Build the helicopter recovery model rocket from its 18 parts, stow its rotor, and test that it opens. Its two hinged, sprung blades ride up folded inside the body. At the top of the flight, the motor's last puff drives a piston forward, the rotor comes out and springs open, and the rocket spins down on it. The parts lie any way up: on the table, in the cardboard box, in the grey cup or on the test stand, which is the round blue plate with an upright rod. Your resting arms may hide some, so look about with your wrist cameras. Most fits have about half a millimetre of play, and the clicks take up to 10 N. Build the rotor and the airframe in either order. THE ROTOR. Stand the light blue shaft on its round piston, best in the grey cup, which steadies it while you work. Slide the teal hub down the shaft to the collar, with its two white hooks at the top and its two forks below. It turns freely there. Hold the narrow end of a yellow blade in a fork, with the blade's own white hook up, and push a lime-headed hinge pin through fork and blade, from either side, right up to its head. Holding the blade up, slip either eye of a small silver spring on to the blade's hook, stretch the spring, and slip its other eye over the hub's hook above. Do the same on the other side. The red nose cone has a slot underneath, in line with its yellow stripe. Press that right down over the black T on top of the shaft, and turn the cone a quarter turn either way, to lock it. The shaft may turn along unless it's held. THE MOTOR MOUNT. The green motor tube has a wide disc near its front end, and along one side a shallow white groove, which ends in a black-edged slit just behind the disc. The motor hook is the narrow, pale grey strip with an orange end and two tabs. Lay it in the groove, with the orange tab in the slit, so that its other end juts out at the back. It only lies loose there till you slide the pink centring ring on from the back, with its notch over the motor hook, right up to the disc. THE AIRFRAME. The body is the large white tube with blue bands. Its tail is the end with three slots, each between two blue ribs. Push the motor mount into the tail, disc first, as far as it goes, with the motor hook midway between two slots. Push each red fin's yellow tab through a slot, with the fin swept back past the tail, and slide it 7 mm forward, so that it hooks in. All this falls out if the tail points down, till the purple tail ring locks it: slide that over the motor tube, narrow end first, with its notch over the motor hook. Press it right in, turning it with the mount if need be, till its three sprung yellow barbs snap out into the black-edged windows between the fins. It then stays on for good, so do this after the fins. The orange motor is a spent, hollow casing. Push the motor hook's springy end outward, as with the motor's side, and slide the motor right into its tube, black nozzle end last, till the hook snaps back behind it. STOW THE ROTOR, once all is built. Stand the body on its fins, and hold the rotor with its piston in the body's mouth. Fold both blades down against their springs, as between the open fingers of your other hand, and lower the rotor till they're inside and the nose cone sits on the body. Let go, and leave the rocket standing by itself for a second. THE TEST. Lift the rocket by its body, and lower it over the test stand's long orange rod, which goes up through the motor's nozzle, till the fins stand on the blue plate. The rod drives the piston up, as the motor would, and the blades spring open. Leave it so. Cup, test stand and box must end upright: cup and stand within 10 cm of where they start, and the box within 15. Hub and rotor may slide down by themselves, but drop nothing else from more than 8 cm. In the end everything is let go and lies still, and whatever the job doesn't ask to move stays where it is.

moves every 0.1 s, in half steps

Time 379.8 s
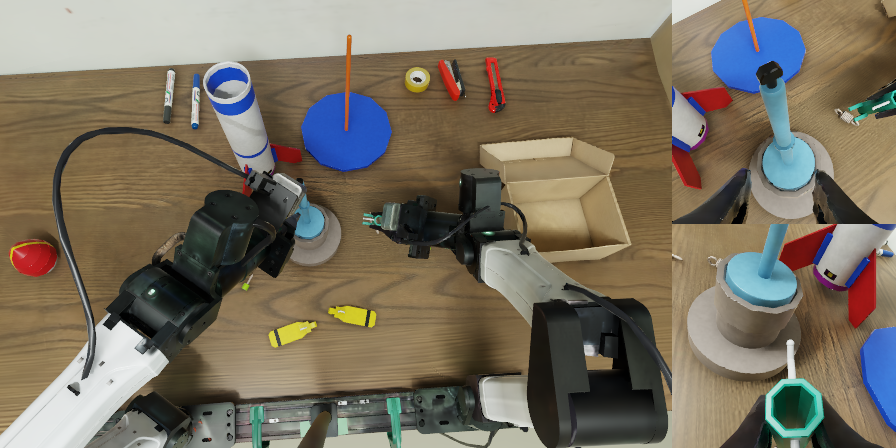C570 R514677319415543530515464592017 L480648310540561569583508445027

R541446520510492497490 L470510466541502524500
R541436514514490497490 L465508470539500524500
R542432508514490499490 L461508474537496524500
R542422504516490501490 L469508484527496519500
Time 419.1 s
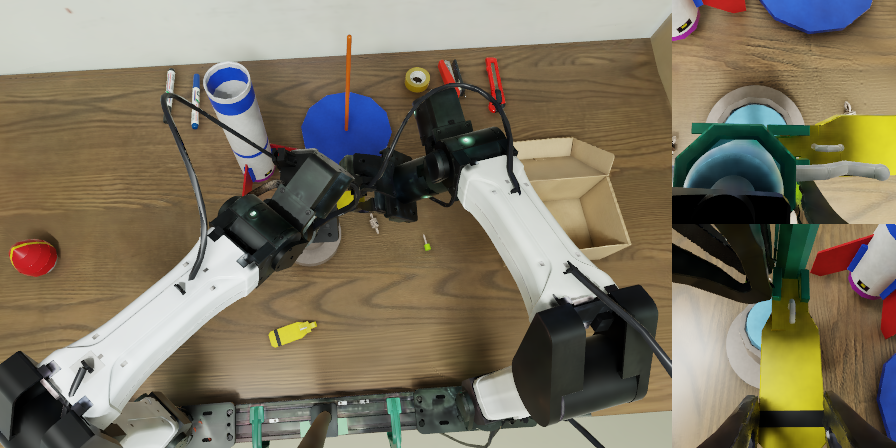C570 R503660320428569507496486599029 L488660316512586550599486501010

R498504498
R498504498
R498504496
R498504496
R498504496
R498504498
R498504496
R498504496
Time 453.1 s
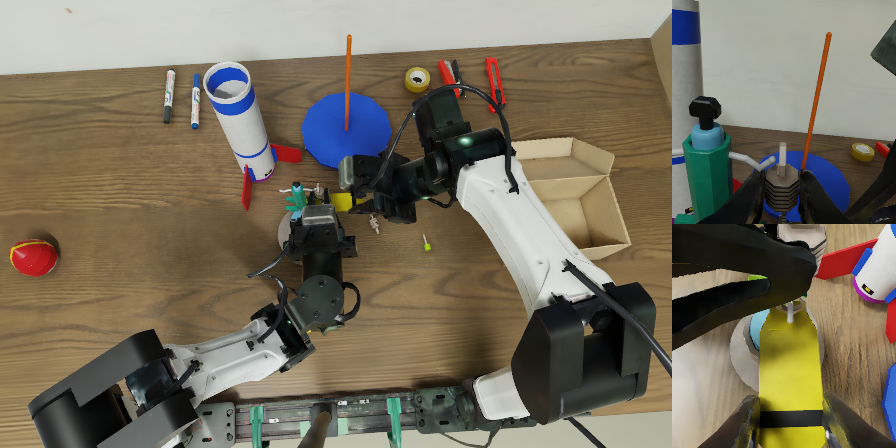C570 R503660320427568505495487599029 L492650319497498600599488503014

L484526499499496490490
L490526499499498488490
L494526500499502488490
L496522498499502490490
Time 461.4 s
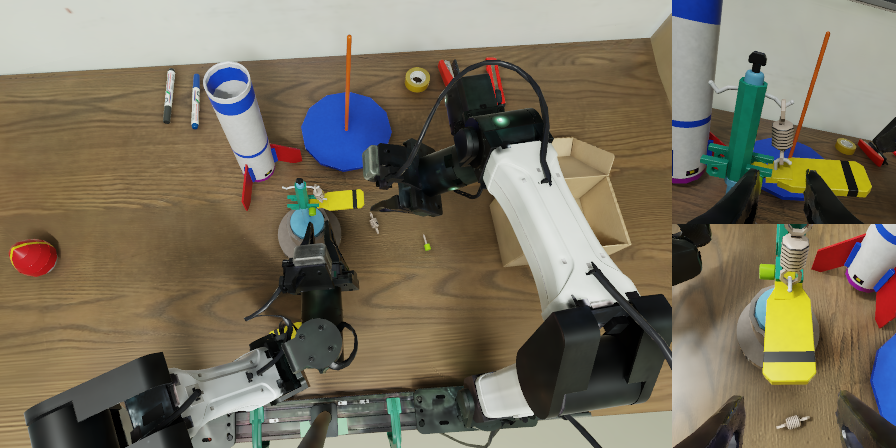C570 R511653320428569505495488599042 L492652307497497600597477502019

R500496498
hold
hold
hold
hold
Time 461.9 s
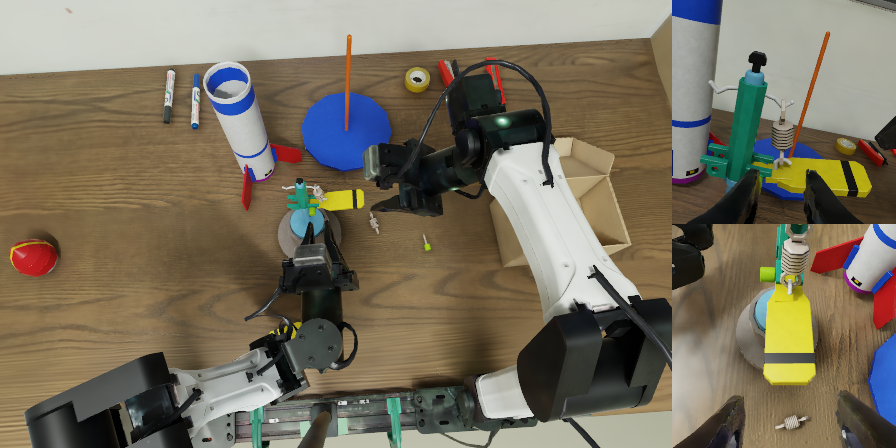C570 R511653320428569505495487599042 L492652307497497600597477502019

R511514487494508496500 L496496508498502508515
R519526475488518493500 L493490516497504514515
R532528454486532493493 L491478516495512528518
R543530444482544493493 L493472514494518538511
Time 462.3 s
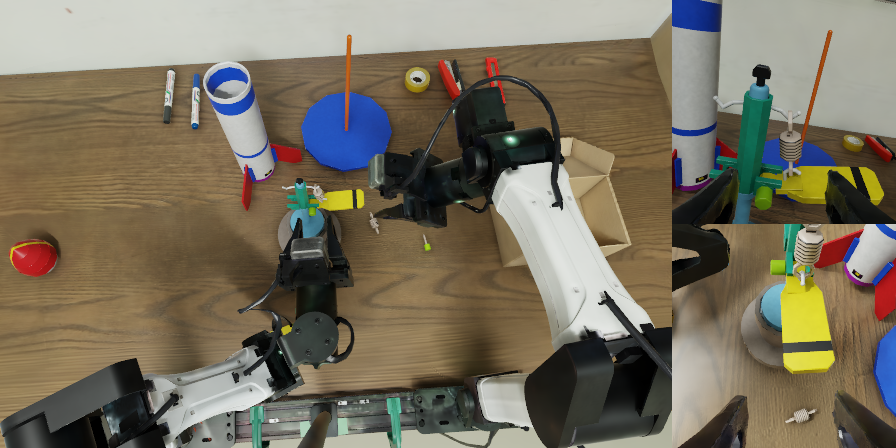C570 R513653315428569511502487599038 L490649309499499600599485501041

R547532436480552495500 L494468506494522544515
R545538436480556499500 L492472502494526548510
R543552440478558499500 L490486499491526552505
R543562444476560501500 L488494497489526552500
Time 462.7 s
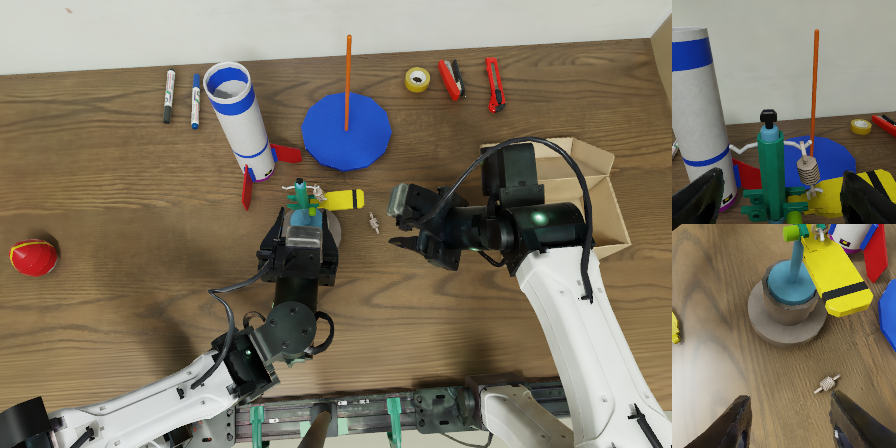C570 R520655305432568527527489596036 L486644309508505600599507492053

R544574454474560499500 L486508497487526551500
R544582462472562497500 L484518499487528551500
R540590470474558495500 L482532503485526551500
R535594474474556491500 L482546505483526551500
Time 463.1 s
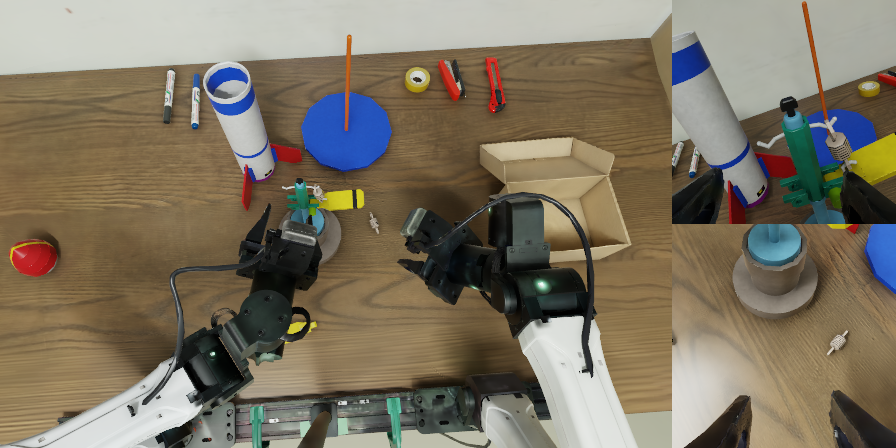C570 R525663300441569541551493586036 L480645309515515598594529481053

R539594482476558491500 L480562505481526551500
R545592488479560489500 L478570505479526549500
R551590491482562491500 L474576503476528547500
R553586491484562491500 L472578499474528545500
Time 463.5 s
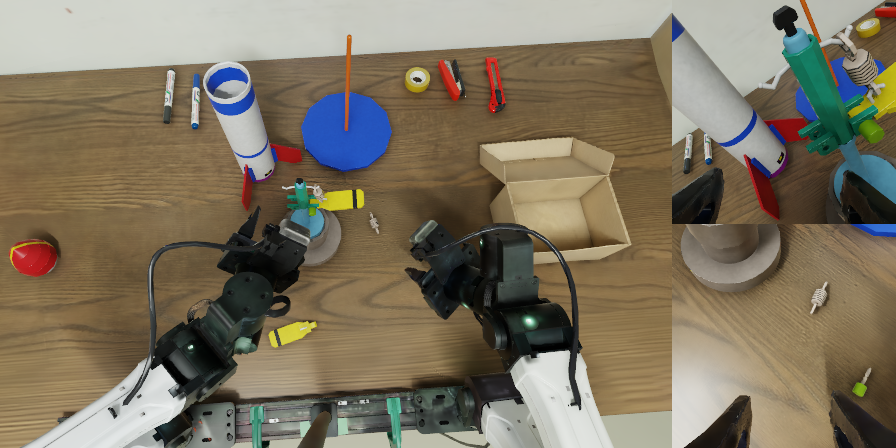C570 R530673298455573552572495569036 L473655310518531593582547469053

R555584491486562493500 L470580490470530542500
R554582493488562495500 L471582484468532540500
R554580493490562497500 L469582476468532534500
R555576491492562498500 L469580470466534530500
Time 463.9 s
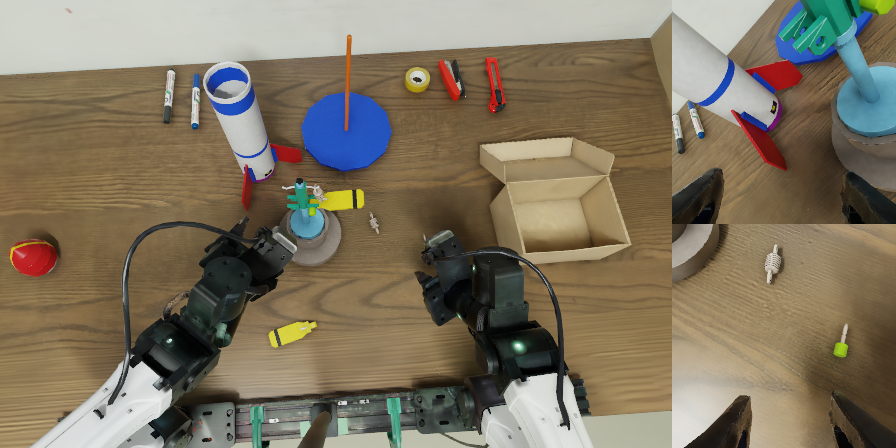C570 R537682298470573562588495548036 L465666309519550584568555452053

R544560492492548498500 L483560475475528521500
R546558492496548500500 L486556469475530517500
R548558496500548502500 L480564459469530516500
R541556490496542500500 L482556463473526513500
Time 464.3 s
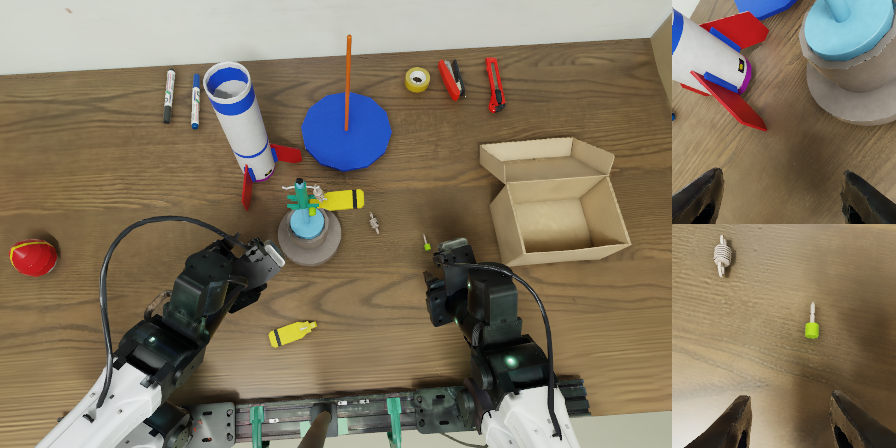C570 R542687299482570569596497529036 L460675304522564574558552438053

R528544503496530500500 L486554457474528509500
R515534521498518498500 L483556447470530506500
R511536515496512498500 L485552449472526505500
R512542497490510495500 L491548441472530499500
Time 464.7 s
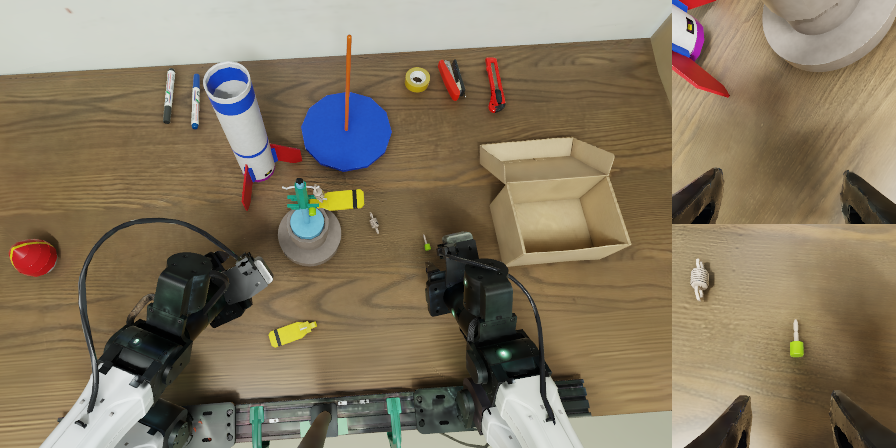C570 R543688303485567572597498522036 L455682298525575561550544426053

R513534491492508496500 L494548432468532494500
R511530491492508496500 L497542438472528495500
R511530491492508496500 L505534434473530487500
R511530489492508496500 L508530422471530478500
